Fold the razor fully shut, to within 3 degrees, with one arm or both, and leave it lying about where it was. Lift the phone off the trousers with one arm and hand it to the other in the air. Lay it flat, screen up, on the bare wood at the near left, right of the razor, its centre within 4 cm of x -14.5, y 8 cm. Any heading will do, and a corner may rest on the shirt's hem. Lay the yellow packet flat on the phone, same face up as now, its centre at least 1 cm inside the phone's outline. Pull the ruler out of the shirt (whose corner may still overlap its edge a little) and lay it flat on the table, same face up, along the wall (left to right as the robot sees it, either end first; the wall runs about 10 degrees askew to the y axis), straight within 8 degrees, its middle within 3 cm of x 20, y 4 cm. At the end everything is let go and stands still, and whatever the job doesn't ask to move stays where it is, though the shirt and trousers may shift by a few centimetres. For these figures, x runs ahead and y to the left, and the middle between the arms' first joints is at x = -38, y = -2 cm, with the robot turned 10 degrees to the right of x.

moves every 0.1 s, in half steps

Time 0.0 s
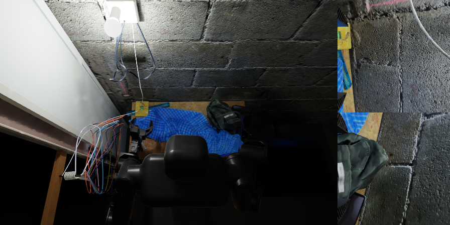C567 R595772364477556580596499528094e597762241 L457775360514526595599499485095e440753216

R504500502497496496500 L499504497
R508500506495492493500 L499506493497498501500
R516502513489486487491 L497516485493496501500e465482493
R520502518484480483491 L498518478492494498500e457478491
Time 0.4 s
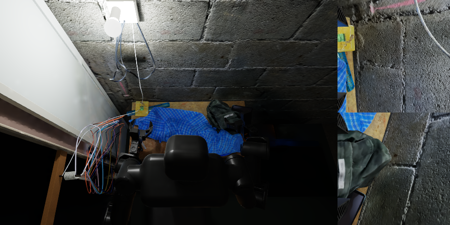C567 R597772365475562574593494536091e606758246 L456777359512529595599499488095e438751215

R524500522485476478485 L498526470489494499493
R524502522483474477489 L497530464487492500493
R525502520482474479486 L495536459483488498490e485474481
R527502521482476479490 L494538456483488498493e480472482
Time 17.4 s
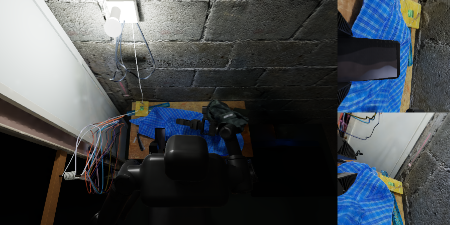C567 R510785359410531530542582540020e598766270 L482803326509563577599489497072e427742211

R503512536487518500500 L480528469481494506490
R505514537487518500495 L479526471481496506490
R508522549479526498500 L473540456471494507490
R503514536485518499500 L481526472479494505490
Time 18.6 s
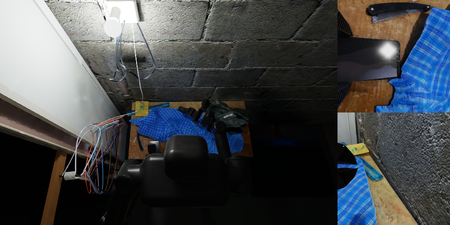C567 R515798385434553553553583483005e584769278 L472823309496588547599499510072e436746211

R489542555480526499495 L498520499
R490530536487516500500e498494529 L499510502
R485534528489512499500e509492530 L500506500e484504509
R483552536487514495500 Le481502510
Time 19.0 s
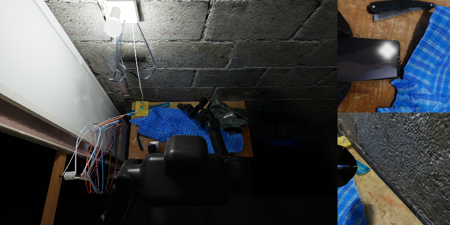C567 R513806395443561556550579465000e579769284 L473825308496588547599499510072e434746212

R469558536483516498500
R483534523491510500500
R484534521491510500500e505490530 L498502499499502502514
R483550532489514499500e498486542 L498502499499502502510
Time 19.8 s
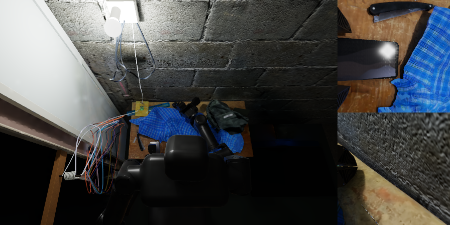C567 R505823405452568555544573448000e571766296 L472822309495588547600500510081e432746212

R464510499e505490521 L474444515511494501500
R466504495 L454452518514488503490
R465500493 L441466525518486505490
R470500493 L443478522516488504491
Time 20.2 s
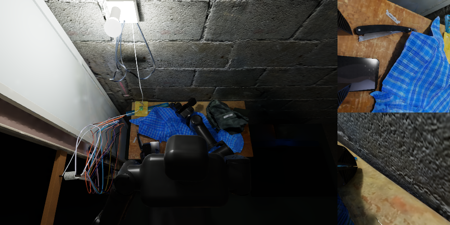C567 R498823404452568555545573449000e570764298 L463814314489582556598500518073e429741209

R465502493e501494514 L440486522514486503481
R464502492e501492519 L432492525515486506484
R466502491 L434498521513486505488
R458502489 L447502515510490503489
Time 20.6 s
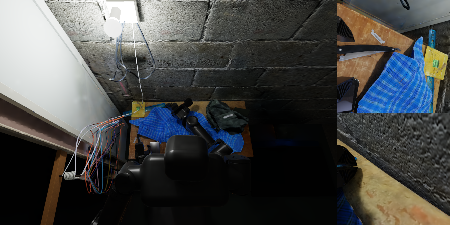C567 R492824403452568555545573448000e569764300 L452811319483576563596500526057e427737208

R449500489 L457502513509492505492
R448500488e482490517 L475502505505494503494
R451500490e488488523 L492502498
R465502493 L496502495
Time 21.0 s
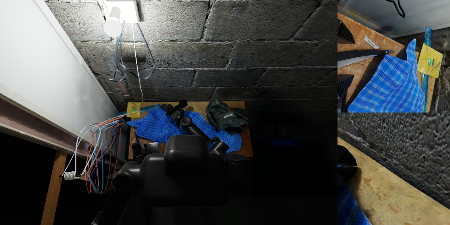C567 R482824401452568555545573448000e565762303 L447811321480573566595500530050e428737207

R474500493 L496502498
R488500496 L496502498
R492500498
R502494501
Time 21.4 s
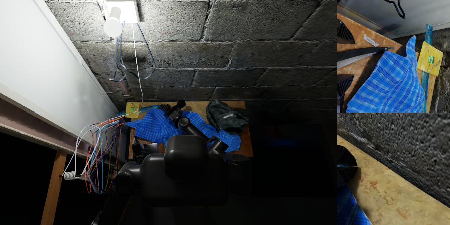C567 R480824400452568555545573449000e563762303 L447811320480573566595500530050e428736207

R509488500
R530472495e548498508
R546462491e569500503 Le490500506
R554458488 Le488500505
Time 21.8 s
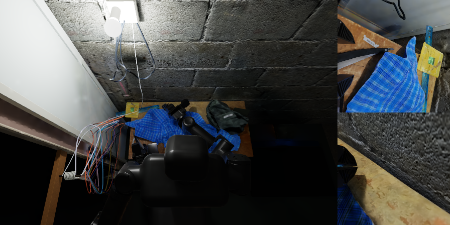C567 R487818399452569555545573448000e573762303 L447812320479573565595500530050e427736207

R551458482
R551466482
R551464482
R553462478
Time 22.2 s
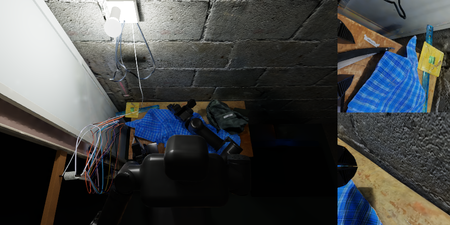C567 R496811395452568555545573449000e584763299 L447812320479573565595500530050e427736207

R553464481e559492484
R550458484e553490485
R547452480
R542454481
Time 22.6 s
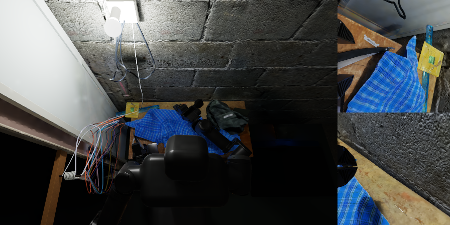C567 R508802391452568555545573449000e596761295 L447812320479573565595500530050e426736207

R537460486
R529466488
R523472492
R517478493
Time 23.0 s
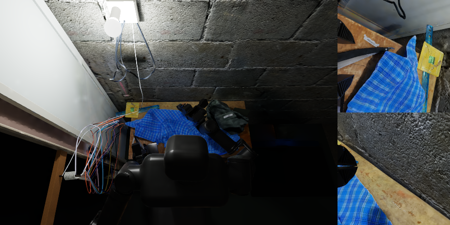C567 R514796389452568555545573449000e602759293 L447812320479573565595500530050e426736207

R514482494
R512486495
R511490497
R511490497
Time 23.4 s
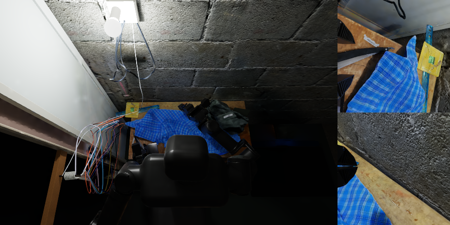C567 R516793388452568555545573449000e604759292 L447812320479573565595500530050e426736207

R509490496
R508490498
R508492498
R505494498
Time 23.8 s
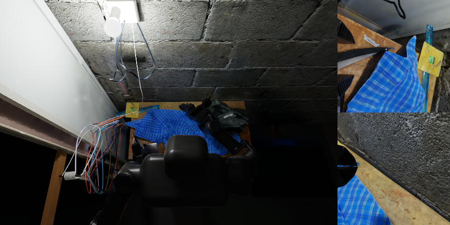C567 R517791387452568555545573449000e605758292 L447812320479573565595500530050e426736207

R503498499
Le491500504
Le491500504
hold
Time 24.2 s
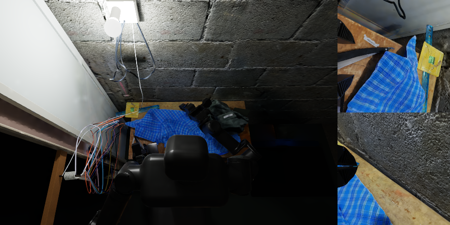C567 R518791387452568555545573449000e605758292 L447812320479573565595500530050e426736208

hold
hold
R488508498 L498506504500494500500
R477516497 L494512508500490500500
R454530493 L490520515500482500500
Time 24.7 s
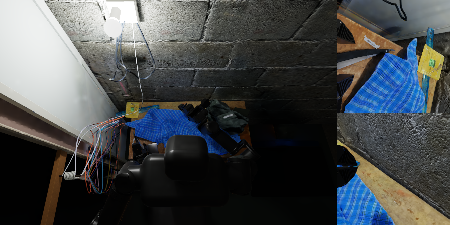C567 R515793387452568555545573449000e603759292 L446813321476573564594500535050e428739209

R441536496 L487526520500476500500
R444534495 L492524519500480500500
R447534497 L491522518500486500500
R443538497 L489524517500488500500e501526523
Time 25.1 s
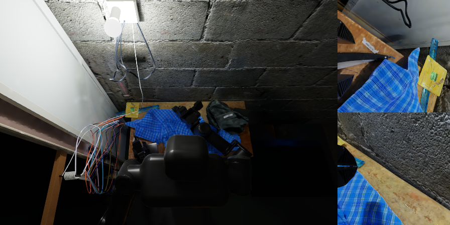C567 R505799386452568555545573448000e595762293 L444818324468573560589501546050e435746211

R436540493 L488526518500490500500e492524528
R437542496 L494520515
R437542498 L494514511
R442542498 L496510507
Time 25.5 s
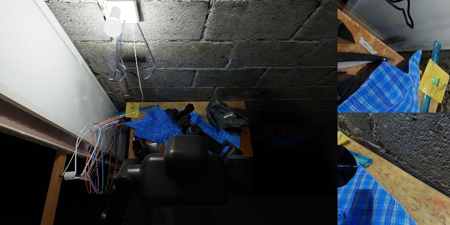C567 R492807385452568555544573448000e584765294 L442822327466573559587501550050e434750215

R465526497 L497506505
R475524500 Le479500509
R473528504 Le477498508
R470530500
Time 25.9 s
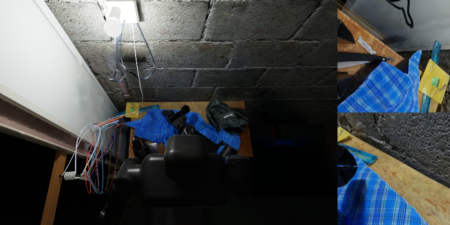C567 R485814385452568555544573448000e578765295 L442823328466573559587501550050e432750217

R477524501
R485516503e494492520
R490514502e500490521 L499498497500500500480
R495514502 L499498497500500500480
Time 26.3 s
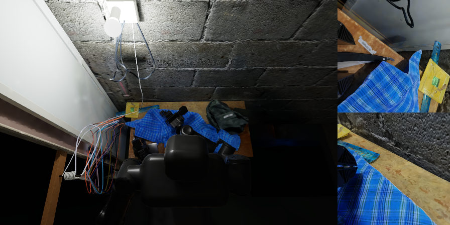C567 R482818385452568555544573448000e576765297 L442823328466573559587501550041e432750217

R496514500 L500496496500500500484
R495512502 L502496496500500500494
R492510502 L502496496e487496502
R493508501e500492516 L503496499e487496502
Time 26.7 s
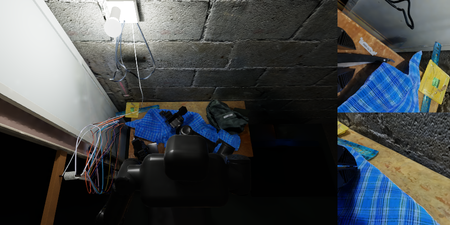C567 R482820386452568555544573448000e575764298 L442823327465573559587501550031e431749217

R495510497e504492518 L503496499501500498477
R499512497 L504496500501500498477
R499510497 L503498499500500500483
R501508498 L503498499500500500487
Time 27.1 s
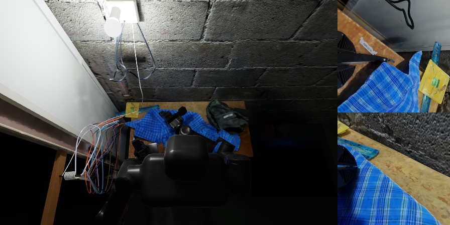C567 R481820386452568555544574449000e576763300 L442822327466573559587500550021e430749217

R501506498 L503498499500500500487
R499506497 L500498500500500500487
R499506497
R501506498
R501504498
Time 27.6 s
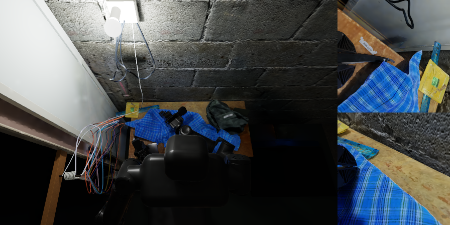C567 R481821386452568555544573449000e576763300 L442822327466573559587500550021e430749217

R501504498
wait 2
R503502499
R507502499
R517502502
R522502505
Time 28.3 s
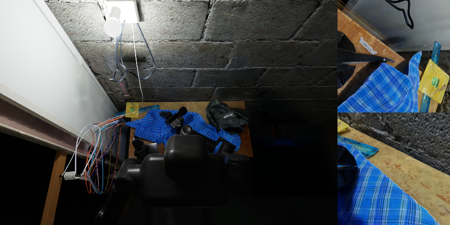C567 R482821386451568555545573449000e577763300 L442822327466573559587500550021e430749217

R521500507
R520500506e517492511
R517500507e518492512
R517498507
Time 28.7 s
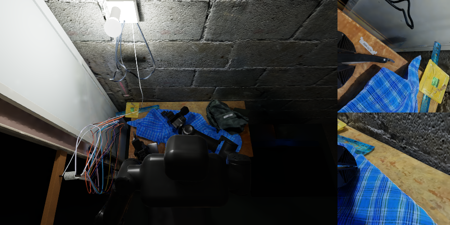C567 R485821386451568554545573449000e580762301 L442822327466573559587500550021e430749217

R517498507
R513500505
R512500507
R514498508
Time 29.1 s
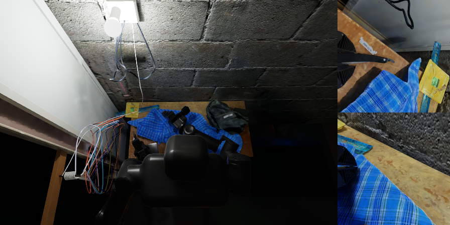C567 R487822386451568554545573449000e581762301 L442822327466573559587500550021e430749217

R512498507
R509500505
R507498504
R507498504
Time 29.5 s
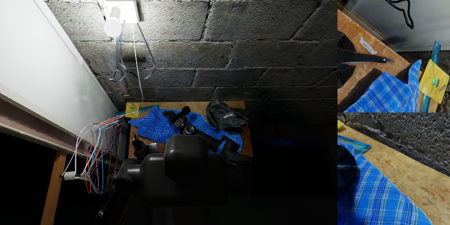C567 R487822387451568555545573449000e582762301 L442822327466573559587500550021e430749217

R505500503
R505500503
R504500502
R503498504
R501500503
R502500501
R502490501 L500500500500500500514
R502480501 L500500500500500500510
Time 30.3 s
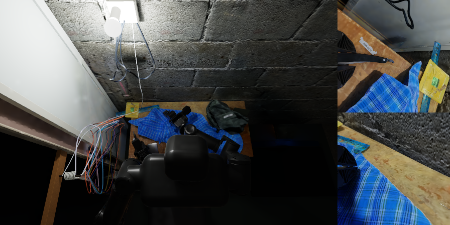C567 R489821387452569555545573448000e583762301 L442822327466573559587500550025e430749216

R504458500 L500492500500500500507
R506438501 L500482500
R523434503 L507476495498504499505
R539438503 L514474491496506498505
